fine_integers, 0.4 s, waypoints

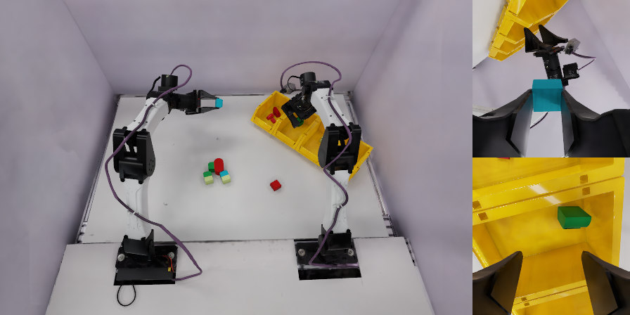R 528 -279 83, 37 10 -92, 59 -80 15, 67. L 522 74 197, 31 -83 -47, 81 -3 58, 31. Camera -171 6 947, 51 -1 -86, -2 -100 0
52761,-27936,8281,28902,9948,6041,6698,52197,7379,19679,17068,11793,-3077,3129

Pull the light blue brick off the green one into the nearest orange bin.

47244,-21091,21762,30960,15002,12148,6754,47256,-5410,22925,16528,4275,-1806,0
